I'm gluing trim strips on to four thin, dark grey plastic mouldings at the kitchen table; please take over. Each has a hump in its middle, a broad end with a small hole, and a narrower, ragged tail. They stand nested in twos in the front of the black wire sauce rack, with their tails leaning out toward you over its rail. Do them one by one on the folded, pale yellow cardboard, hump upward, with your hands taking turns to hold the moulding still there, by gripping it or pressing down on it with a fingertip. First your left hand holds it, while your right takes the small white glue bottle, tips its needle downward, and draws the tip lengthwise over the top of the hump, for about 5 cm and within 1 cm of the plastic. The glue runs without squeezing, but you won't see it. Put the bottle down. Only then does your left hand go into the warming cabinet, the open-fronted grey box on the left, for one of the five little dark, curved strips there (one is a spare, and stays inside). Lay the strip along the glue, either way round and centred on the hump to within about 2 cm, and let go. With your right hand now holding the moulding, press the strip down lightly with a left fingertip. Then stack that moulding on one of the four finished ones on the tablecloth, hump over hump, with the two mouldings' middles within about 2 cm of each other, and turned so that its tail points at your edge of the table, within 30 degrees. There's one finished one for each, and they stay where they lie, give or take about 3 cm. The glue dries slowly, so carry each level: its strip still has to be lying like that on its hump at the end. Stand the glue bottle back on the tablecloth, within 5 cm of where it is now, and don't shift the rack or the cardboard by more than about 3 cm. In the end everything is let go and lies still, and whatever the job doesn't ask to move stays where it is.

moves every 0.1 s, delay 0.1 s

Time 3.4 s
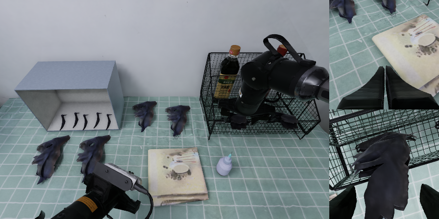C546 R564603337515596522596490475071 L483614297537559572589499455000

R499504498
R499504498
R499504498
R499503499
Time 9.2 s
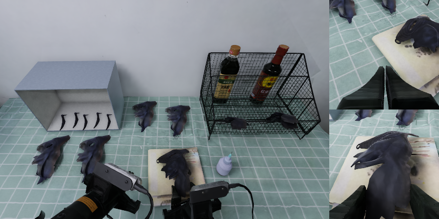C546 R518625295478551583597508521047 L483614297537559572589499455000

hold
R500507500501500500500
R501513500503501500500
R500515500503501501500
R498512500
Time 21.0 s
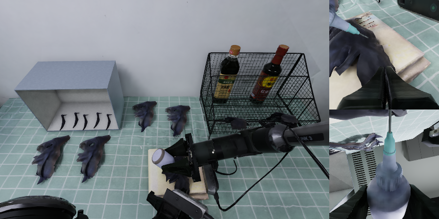C546 R503608303404528491504481402043 L520630292545551574586499448000

R495494501499500503500
R497493503500500503500
R497493503500500503500
R497493503500500503500
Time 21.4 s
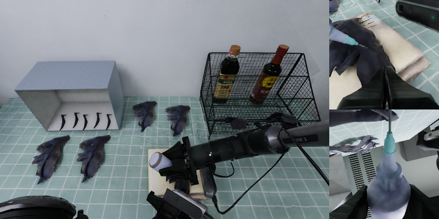C546 R502609302404527489505480402043 L520630292545551574586499448000

R498494502
R499496501
hold
hold
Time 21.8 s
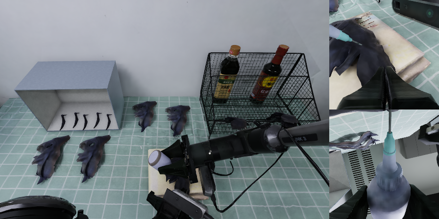C546 R501607302404525489506480402043 L520630292545551574586499448000

hold
hold
R499505501 L499501500500500500505
R498510502499499499500
R497507507502500499500
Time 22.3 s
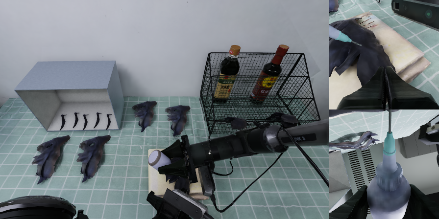C546 R501608303404525489506479402043 L520630292545551574586499448000

R497501512505500499500
R498498515508500499500
R498500517509501499500
R498504516509501498500
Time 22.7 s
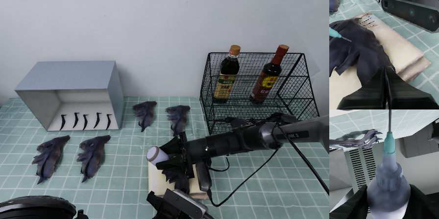C546 R500608306404524490506482402043 L520630292545551574586499448000

R499505517509501498500
R499506518509501498500
R500507519509501498500
R505499518509503499500
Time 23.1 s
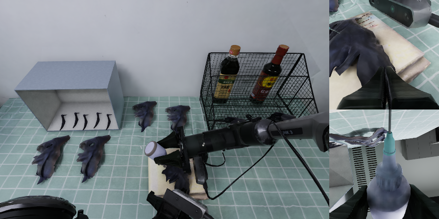C546 R498608311404525492506490401043 L520630292545551574586499448000

R510490517509504499500
R516487513516501494500
R519485510523498489500
R523493505535491478500 L498491499
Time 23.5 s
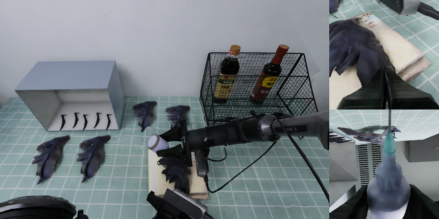C546 R501606315404527496504500400043 L520630292545551574586499448000

R525501501544486470500 L497482499
R528507501551481464500 L487469495499499500500
R530509501554479462500 L478458491
R530509501556476462500 L461458504500496500500
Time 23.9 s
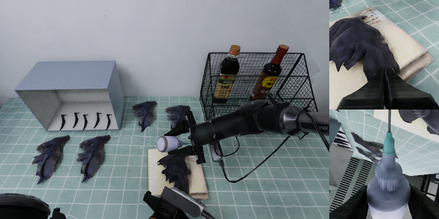C546 R508605315416554500525540412043 L516628291541556572587500450000

R531508503556474462500 L449464518498493502500
R532508502555472463500 L439472532496489502500
R533508503555470464500 L435477538495487502500
R534505504556469466500 L435480539495485501500
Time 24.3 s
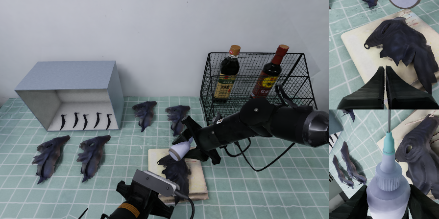C546 R517608314439577517567562458043 L498621297531563571592500460000

R534502506557467468500 L437482538496485501500
R535499506559467471500 L438485536497485502500
R536496506560466474500 L438487536497485502500
R535498505556464477500 L439488537497486501500
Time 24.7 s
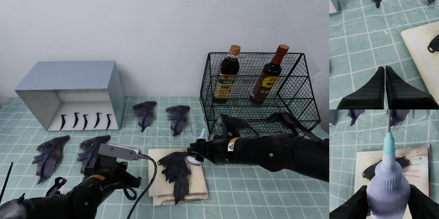C546 R529612313455577544589541519043 L474620308514572568598500480000

R531500504552462478500 L440487539497486501500
R525503501541463484500 L439489540497488501500
R520506498532464489500 L436493540495490501500
R516511495522467496500 L432497540495491499500
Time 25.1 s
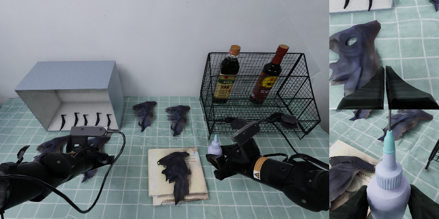C546 R543615316451562561578500562043 L452621318503580560600498499000

R514514491515468502500 L430498541495493499500
R512514489509469511500 L434497539498497499500
R512513488505470517500 L439496536499499498500
R505514490504476517500 L454494529
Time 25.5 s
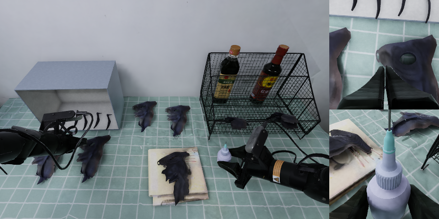C546 R551623315433554551556493582043 L428624328501585552599492510000

R499517492504483514500 L466493524503503500500
R496514494505490509500 L482491516503503502500
R495508496505494506500 L492489512504503503500
R496500498504497504500 L496488510504501504500
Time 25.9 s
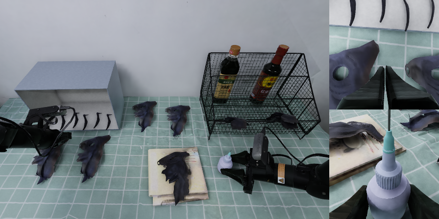C546 R552630314420545539543499590043 L418626333505586550599488509000

R496500497502498502500 L497488509504501505500
R497500497 L497488509504501505500
R497500496 L497487509505501505500
R497500496 L497489508504500504500
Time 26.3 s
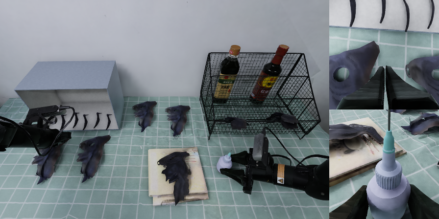C546 R552630314419543539543498590043 L418626333505586550599489509000

R497500496 L498490506504500503500
R497500497 L499493505503500502500
R498500497 L500496503
R499500497
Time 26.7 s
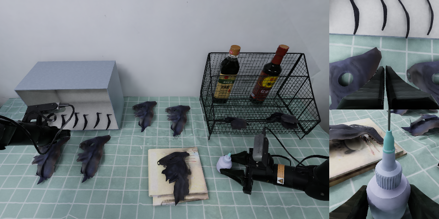C546 R552630314418542539542497591043 L417624334503585553599491509000

R499500498
hold
hold
R500500499500500500522 L500500500500500500522
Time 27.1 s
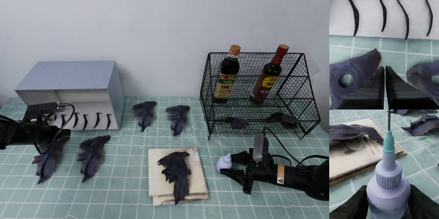C546 R552630314418542539542497591043 L417623335503585553599491508000

R500500499500500500522 L500500500500500500522
R500499500501500500514 L500500500500500500513
R499497501
R499496501
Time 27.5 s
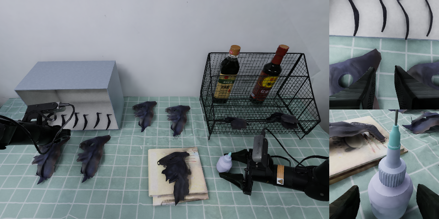C546 R552631314419543539542497591063 L417623335503584553599491508021

R500496501
R500497501
R511489496501506501500 L500505512
R521481491501512501500 L499509525
R527478489501516500500 L499516537
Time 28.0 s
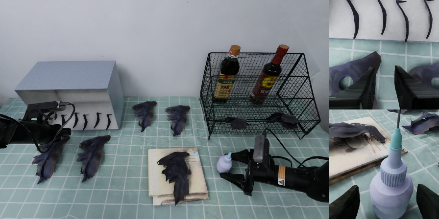C546 R554630313420543541544497590063 L417623337503584554599492508021

R527479489501516500500 L499521541
R518486493501511500500 L500521535
R509493497500505500500 L500518528
R503497499 L499513514
